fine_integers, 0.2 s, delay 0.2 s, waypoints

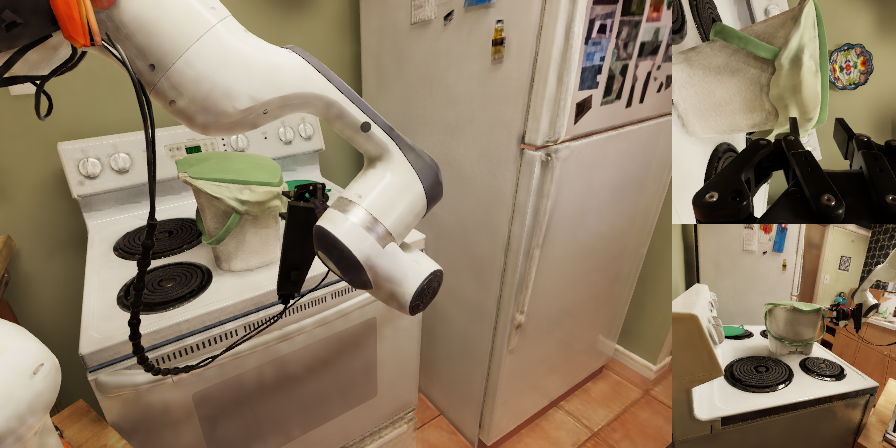R 492 10 181, 31 95 4, 23 -12 97, 38. Camera 5 -461 457, 73 54 -43, 57 -82 -5
49158,989,18071,5996,20572,22404,3835

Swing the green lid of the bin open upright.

49604,632,18469,5785,20410,22508,3781
